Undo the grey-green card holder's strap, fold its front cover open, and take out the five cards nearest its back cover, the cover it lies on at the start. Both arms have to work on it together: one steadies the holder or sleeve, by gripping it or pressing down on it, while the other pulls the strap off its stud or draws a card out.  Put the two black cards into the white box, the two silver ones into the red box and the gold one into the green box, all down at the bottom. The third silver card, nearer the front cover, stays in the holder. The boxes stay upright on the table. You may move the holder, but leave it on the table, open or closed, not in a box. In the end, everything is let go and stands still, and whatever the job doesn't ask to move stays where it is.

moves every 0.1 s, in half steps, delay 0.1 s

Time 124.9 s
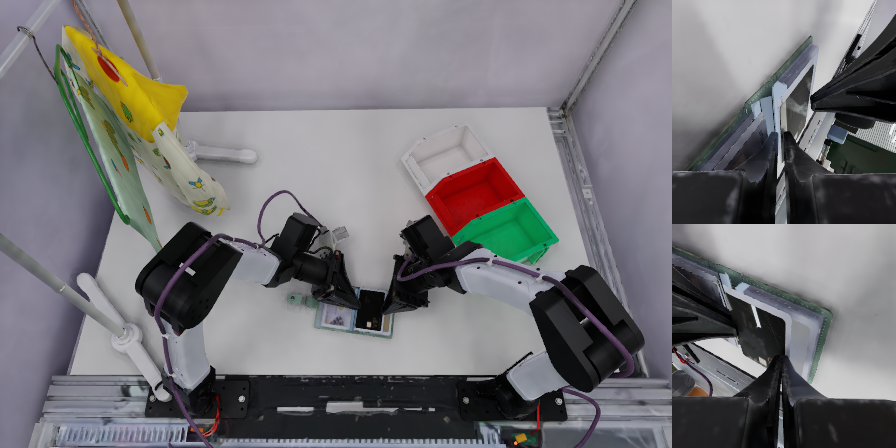C561 R517740327448585505585552489000 L505740330586550485549413492004

R518516496499502490500 L488508502
R518516498499502490500 L487508498
R518516496499502490500 L487508498
R518516496499502490500 L487508498
R518516496499502490500 L487508498
R518516498499502490500 L487508498
R518516498499502490500 L487508498
R518516496499502490500 L487508498
R518516496499502490500 L489508497
R518516496499502490500 L489508497
R518516496499502490500 L491508497
R518516498499502490500 L492508496497498505500
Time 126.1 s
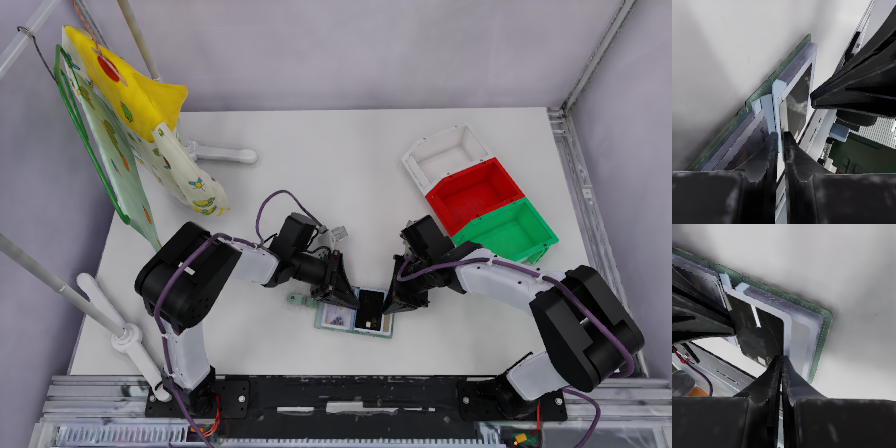C561 R517740327448585505585552489000 L504740331586548485547412490004

R518516498499502490500 L494508496497498505500
R518516498499502490500 L496508495497498505500
R518516496499502490500 L496508495
R518516496499500490500 L496508495
R518516496499502490500 L496506495
R518516498499502490500 L496506495
R518516496499502490500 L496506495
R518516496499502490500 L496506495
R518516496499502490500 L496506495
R518516498499502490500 L496506495
R518516496499502490500 L496504495497500505514
R518516496499502490500 L498500494497500505508
R518516496499502490500 L499496496497500503506
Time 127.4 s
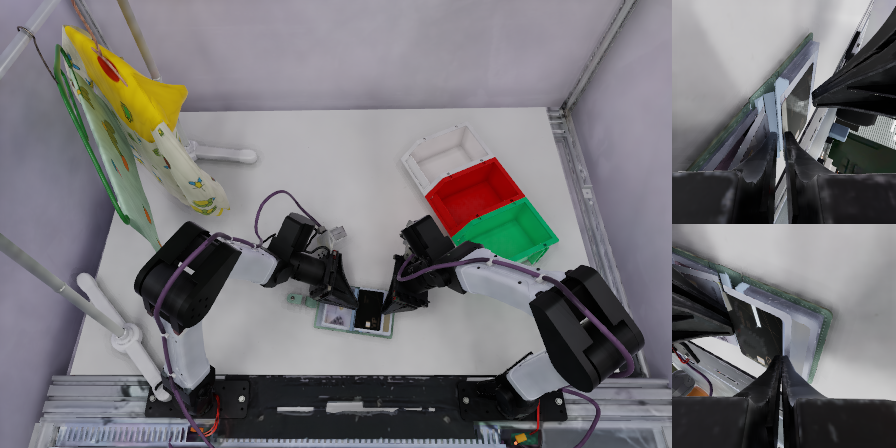C561 R517740327448585505585552489000 L504740331586548485547412490009

R518516498499502490500 L499500498497498505500
R518516498499502490500 L499494498
R518516496499502490500 L499492498
R518516496499502490500 L499492498
R518516496499502490500 L502492499
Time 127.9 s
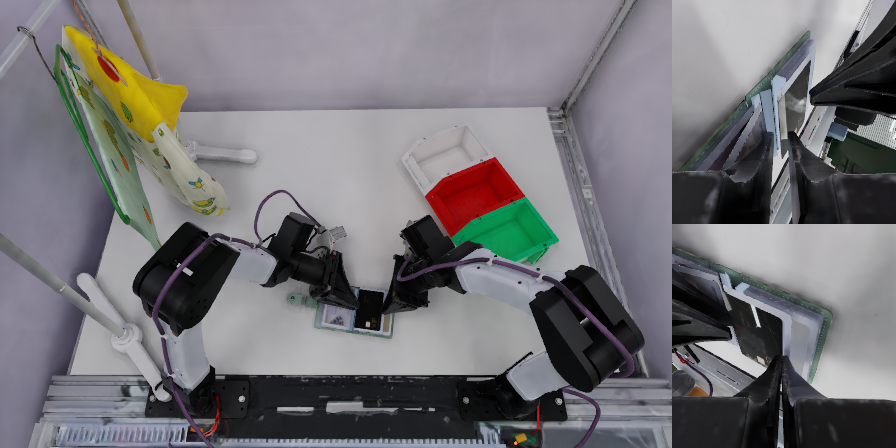C561 R517740327448585505585552489000 L504739330586548485548412491011

R518516498499502490500 L502492499
R518516498499502490500 L503492501
R518516496499502490500 L504492501
R518516496499502490500 L504494501
R518516496499502490500 L505494503
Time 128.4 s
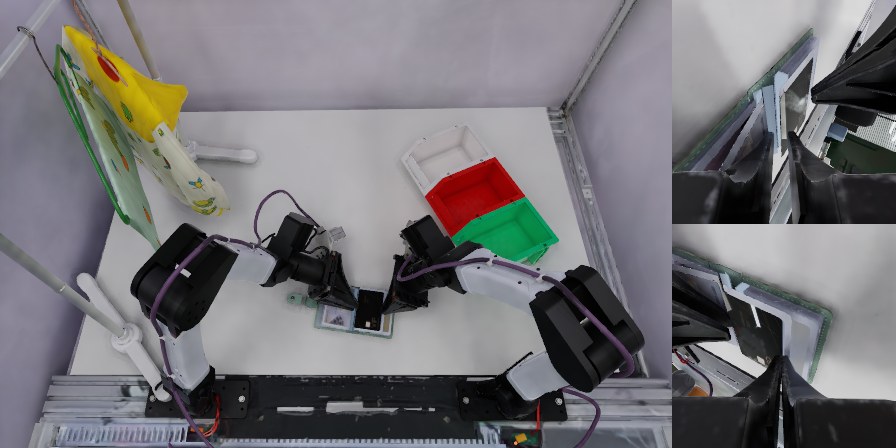C561 R517740327448585505585552489000 L503739330585550485549413492011

R518516498499502490500 L507494502
R518516498499502490500 L507494502
R518516496499502490500 L507494502
R518516496499502490500 L506494504
R518516496499502490500 L504494505
R518516498499502490500 L504494505
R518516496499502490500 L504494505
